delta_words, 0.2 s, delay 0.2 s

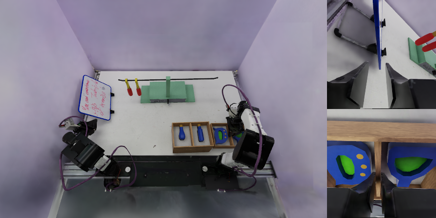R 396 885 351, -1 100 7, 100 1 0, 8. L -439 848 428, -4 13 99, 76 -64 12, 30. Camera 950, -1 86 52, 100 1 0

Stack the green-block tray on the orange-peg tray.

R up 92 tipaway 0 close 8 L right 0 close 1
